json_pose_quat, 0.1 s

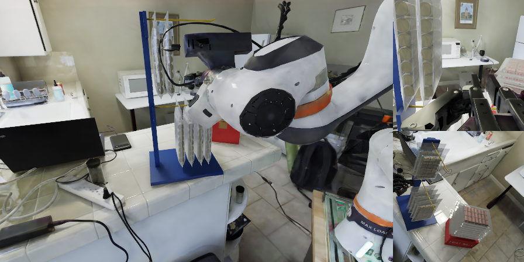R 534 162 381, 69 -73 -1, -73 -69 2, 16. Camera 264 652 466, 46 -78 -42, -86 -51 0
{"arm": {"position": [0.534, 0.162, 0.381], "rotation": [0.286, 0.654, -0.275, 0.644], "gripper": 0.016}}

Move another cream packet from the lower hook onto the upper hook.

{"arm": {"position": [0.520, 0.154, 0.355], "rotation": [0.272, 0.654, -0.271, 0.652], "gripper": 0.021}}
